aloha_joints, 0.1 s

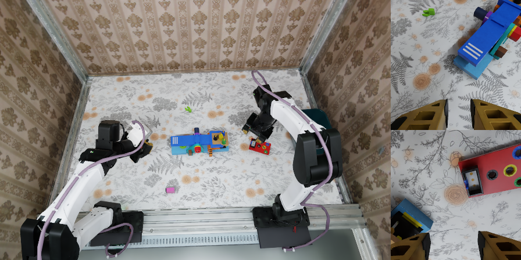R joints 7 98 72 -61 -9 47, 303 -230 99, 2 16 -99, -62 -77 -13, 43. L joints -13 58 36 -26 27 28, 261 179 150, 50 -56 -67, -74 -67 0, 21. Camera -138 -9 939, 49 1 -87, -3 -100 -2
[-0.228, 1.015, 0.636, -0.458, 0.480, 0.482, 0.22, 0.117, 1.702, 1.249, -1.071, -0.162, 0.822, 0.47]

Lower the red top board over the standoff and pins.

[-0.228, 1.015, 0.636, -0.458, 0.480, 0.482, 0.21, 0.163, 1.666, 1.136, -0.910, 0.016, 0.695, 0.47]
